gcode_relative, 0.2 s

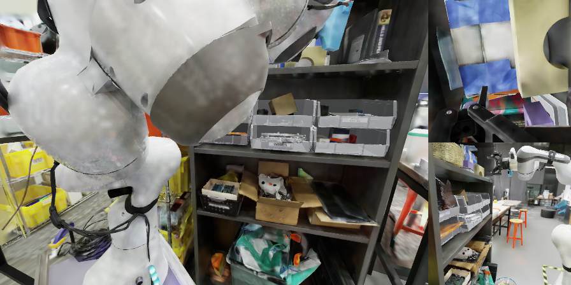R 626 -92 847, 88 47 -5, -12 11 -99, 88. Camera -95 -414 672, 64 71 -28, 74 -67 -1

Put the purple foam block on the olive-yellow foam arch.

G91 G1 X-12.7 Y13.6 Z5.4 A5.0 B6.0 C-2.7 S87.3
